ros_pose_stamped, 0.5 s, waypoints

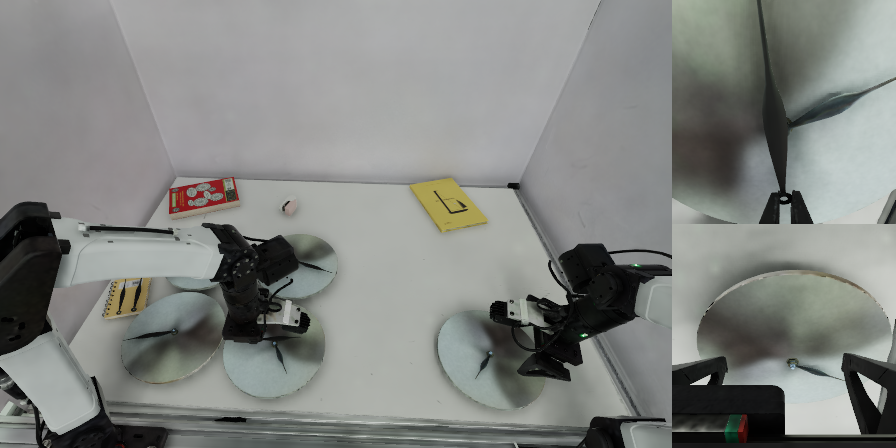R 190 -334 72, 10 33 -94, -97 25 -2, 96. L 191 184 59, -2 2 -100, -100 -2 2, 8. Camera -148 9 691, 73 3 -69, 5 -100 1
right_pose: {position: {x: 0.1903, y: -0.3339, z: 0.0722}, orientation: {x: -0.602, y: 0.779, z: 0.102, w: 0.145}}
right_gripper: {position: 0.0956}
left_pose: {position: {x: 0.1913, y: 0.1836, z: 0.0593}, orientation: {x: -0.713, y: 0.701, z: 0.012, w: 0.000}}
left_gripper: {position: 0.0085}

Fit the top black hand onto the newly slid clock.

right_pose: {position: {x: 0.1717, y: -0.4071, z: 0.0642}, orientation: {x: -0.609, y: 0.773, z: 0.112, w: 0.137}}
left_pose: {position: {x: 0.1924, y: 0.1446, z: 0.0661}, orientation: {x: -0.634, y: 0.773, z: -0.008, w: -0.001}}
left_gripper: {position: 0.0000}
